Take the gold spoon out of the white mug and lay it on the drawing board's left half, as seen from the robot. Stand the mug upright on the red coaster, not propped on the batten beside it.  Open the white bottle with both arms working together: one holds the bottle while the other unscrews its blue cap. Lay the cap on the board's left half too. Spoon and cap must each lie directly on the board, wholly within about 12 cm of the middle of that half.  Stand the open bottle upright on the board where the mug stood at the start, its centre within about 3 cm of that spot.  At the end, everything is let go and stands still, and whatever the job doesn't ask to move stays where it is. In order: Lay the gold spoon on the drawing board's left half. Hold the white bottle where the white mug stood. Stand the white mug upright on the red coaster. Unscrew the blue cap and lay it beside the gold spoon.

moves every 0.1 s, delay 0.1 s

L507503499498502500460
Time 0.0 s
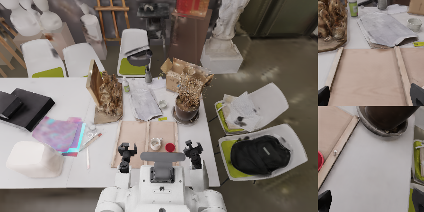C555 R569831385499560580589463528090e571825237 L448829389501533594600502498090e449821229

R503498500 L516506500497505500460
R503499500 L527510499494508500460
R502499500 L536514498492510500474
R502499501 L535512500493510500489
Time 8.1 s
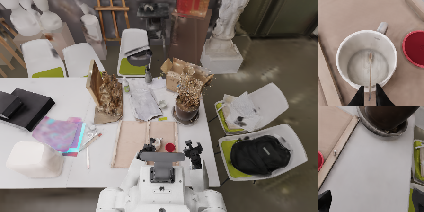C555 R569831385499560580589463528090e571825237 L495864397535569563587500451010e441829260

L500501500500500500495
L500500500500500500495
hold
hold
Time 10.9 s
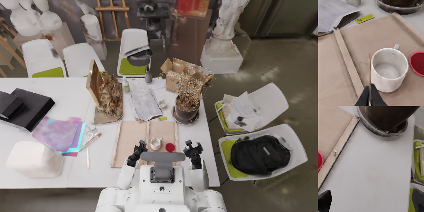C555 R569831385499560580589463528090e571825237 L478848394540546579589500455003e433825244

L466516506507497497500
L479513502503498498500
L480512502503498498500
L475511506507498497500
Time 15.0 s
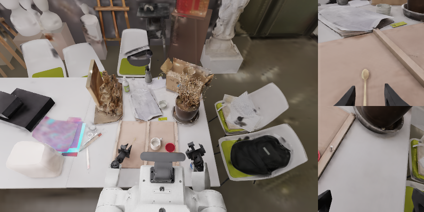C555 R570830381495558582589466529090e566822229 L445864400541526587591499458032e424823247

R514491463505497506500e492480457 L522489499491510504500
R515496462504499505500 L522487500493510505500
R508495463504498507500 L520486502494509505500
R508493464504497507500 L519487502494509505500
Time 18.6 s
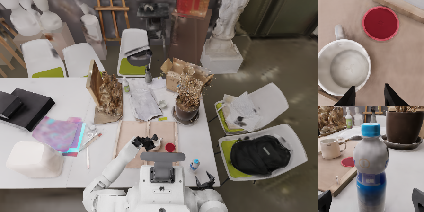C555 R584851338460505592592501540090e558805201 L497858395555581520541495409032e407817294

hold
hold
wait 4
R497500506 L504503502
R494501512 L507507504
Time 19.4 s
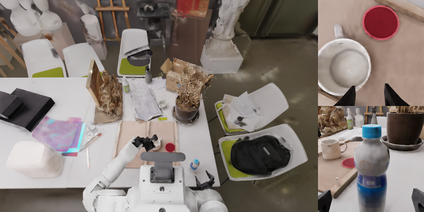C555 R584851338460504592592500540090e559806202 L497859395555581520541495409032e408818294

R488502523 L512513506
R485502532 L516517508
R488500527 L513513507
R488499527e508510514 L511510505
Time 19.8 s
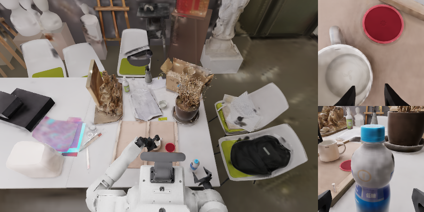C555 R579852349459503591591500541090e559810206 L502866397555582519541494409032e412819296

R486501530e510511515 L509511505
R489502521 L505509505
R495499517 L507508502
R494500515 L507508503
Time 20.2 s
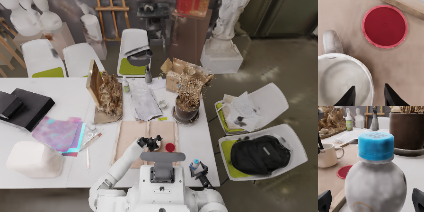C555 R575851357460503591592500540090e561813211 L504869399555582519541494409032e415821297

R496502509500500500460e507503505 L505504503500501500467
R496502503500500500460e507500500 L502501501500501500467
R500500501500500500460 L501499500500500500482
R500500500500500500460 L499500500500500500492
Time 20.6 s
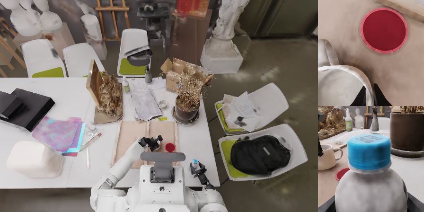C555 R573853359460504591591501540060e562814213 L506870399555581519540494409009e417821298

R500500500500500500460 L499500500500500500492
R500500500500500500460 L499500500500500500492
R500492500 L500496500
R500485500 L500492500
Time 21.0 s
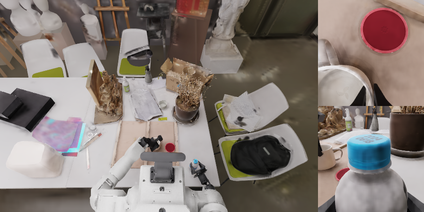C555 R573852359460504591591501540060e563814212 L506870399555581519540494409009e417821298

R499469500 L499484500
R501458500 L500475501
R501463500 L502475503
R501475500e507495493 L501480506
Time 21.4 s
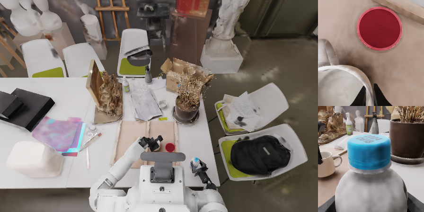C555 R573839360460503591591500540060e563812210 L506866397554583517540493409009e415820298

R500489500e507497496 L499488506e502501500
R500497499 L499492504e503502499
L500495503
L504496501
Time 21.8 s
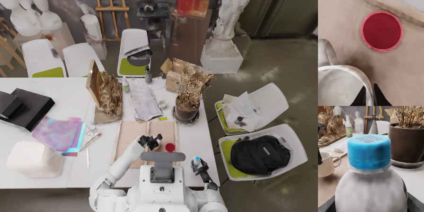C555 R574837360460504591592500540060e565811209 L504864399553583518541494409009e415820298

L504496501
L503495501
L502496501
L501497502
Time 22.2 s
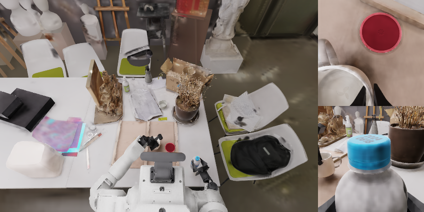C555 R574837360460504591592500540060e565811209 L505863398554582518540494409009e416820298

L500498502
L499499502
L499499501
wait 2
L501500500500502500492
L502500500500505500492
L503500500501511501492
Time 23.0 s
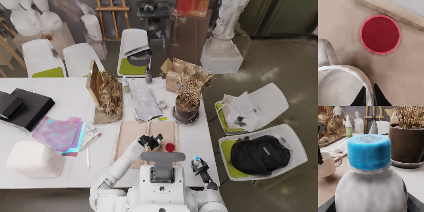C555 R574837360460504592592500540060e565811209 L506863399555582517538494408009e415819300

L503500500501515501492
L502499502501517501492
L502499504501518501492
L503498505501518501492
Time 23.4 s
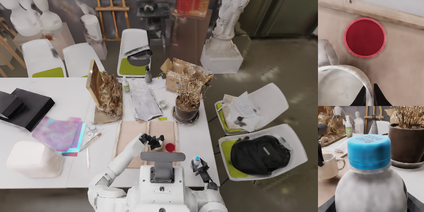C555 R574837360460504592592500540060e565811209 L509863396558582503513494401009e413816308

L503498505501518501492
L505499504501518500492
L505499502501518500492
L506500502500518501492
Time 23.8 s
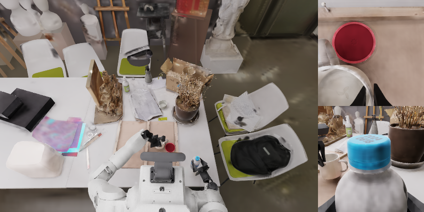C555 R574837360460504592592500540060e565811209 L511863396557582488486494401009e413811319

L507499501500518501492
L509497503501518500492
L509497503501518499492
L507499502500518500492
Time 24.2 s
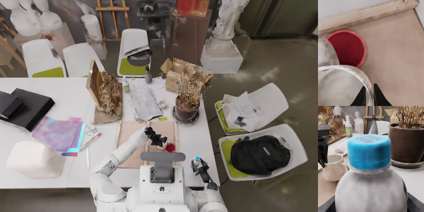C555 R574837360460504592592500540060e565811209 L514863395551582473460495409009e417808327

L508500501500518501492
L508499500500519500492
L510498501501519500492
L509498501500518500492
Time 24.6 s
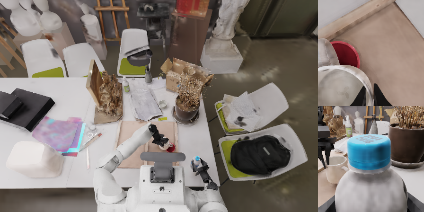C555 R574837360460504592592500540060e565811209 L516863395541582460436494423009e423805335

L509498501500518500492
L509499501500518500492e514484524
L510499500500518500492e513481526
L508501504501515500492
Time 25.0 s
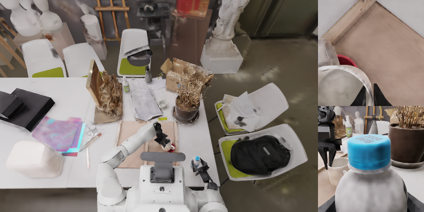C555 R574837360460504592592500540060e565811209 L519865393528582450418494444009e430801342

L509503506501511500492
L510512502500506500492
L510518498e511493510
L507517496e504491510
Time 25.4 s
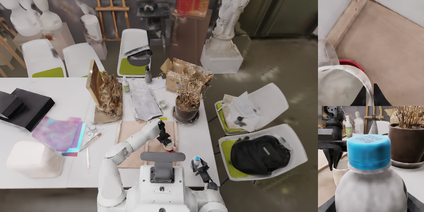C555 R574837360460504592592500540060e565811209 L524868394525582448412496452009e436798347

L501509501
L499505503500499501520
L498504500499499501520
L498504499500500501515
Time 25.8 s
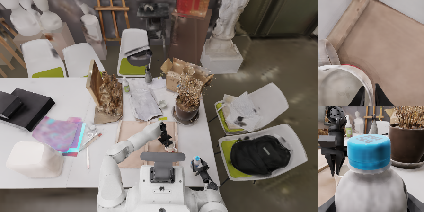C555 R574837360460504592592500540060e565811209 L525869394524581447412496453026e437796349

L496505499
L496505499
L496505499
L498504499
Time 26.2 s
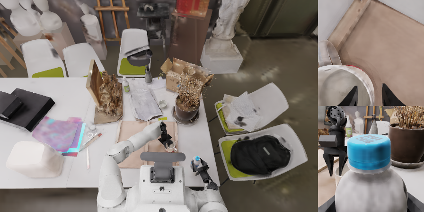C555 R574837360460504592592500540060e565811209 L525869394524582448412496453027e437796349

R494500502500499500490 L498503499
R487500504500498500490 L499502499
R476500509500496500490 L498497502
R467499512500495500490 L497492505e494487510
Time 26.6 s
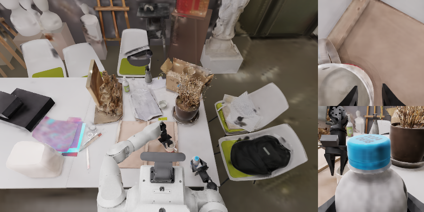C555 R570837360458505590591501542060e564812209 L525869394524582448412496452027e436795350

R469497513501495500490 L497491505e493485512
R471497513501496500490 L492480513503500501523
R469499514500495500490 L491470515504499502523
R465500514500494500490e504508514 L490468513505500502512
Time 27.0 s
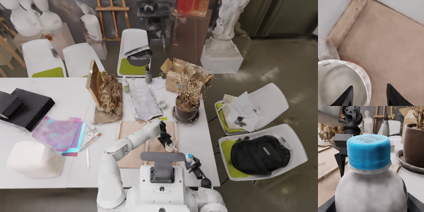C555 R557837366451504587587500549060e564814213 L523864396523583449412495452048e433791353

R479499509500497500490e506505509 L493480509503500501500e486482510
R481501509500497499490 L492479505506500503500e481478510
R476502512500496499490 L489471504510500505500
R468502514500495500490 L488461504512501505500
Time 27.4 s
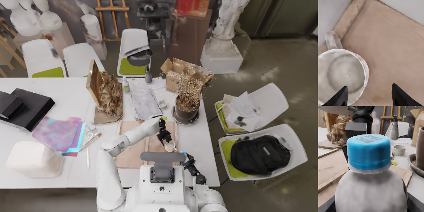C555 R547837370447505585585500553060e564817217 L520855398519588456412495453049e427784356

R477499510501496501490 L491474505507500502500
R480500509500497500490 L491477504507501503500
R474502511500496499490 L489473502509500505500e481475507
R466503513500495500490e500509518 L489466499511501505500e477469508
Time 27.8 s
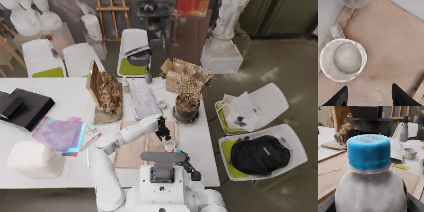C555 R537837374442505582582500558060e563819222 L516844399514594467412496452049e419777358

R476499510500496501490e502506514 L492473506508500503500
R480500510500497500490 L490472510508500503500
R477502513500497499490 L486472507510500504500
R467504514500495499490 L485468502511501505500
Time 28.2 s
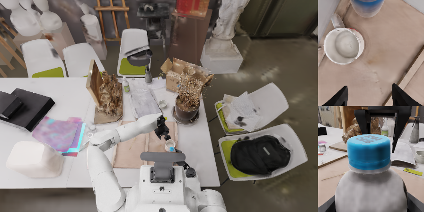C555 R526837378438505578578500562060e562822227 L513833401510597480412499452049e413768360

R476500509501496500490 L488480503506500504500e487477505
R480501512501497500490 L487482506506500503500e488476504
R476505516500497500490e500508521 L481481509509500504500
R469506520500497500490e499509527 L477477510511500505500
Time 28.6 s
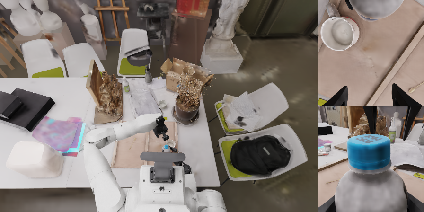C555 R516838383434504575575500566060e560825235 L508825403504599491412499453049e408761361

R469504525500496500490 L481482509507499503500
R478505530 L487489506504500502500
R479506533 L490494503503500502500
R480506533 L495497501502516501500
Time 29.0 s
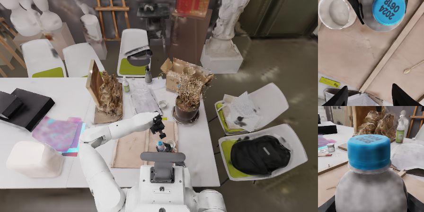C555 R505841393432504573573500568060e558828246 L502819407502600500412501452049e403756361

R481507533e498507537 L498500498500531501500e498491502
R483506531e502505536 L499499501500532501500
R491503521 L499497502501519500500
R495505516 L500497502501525500500
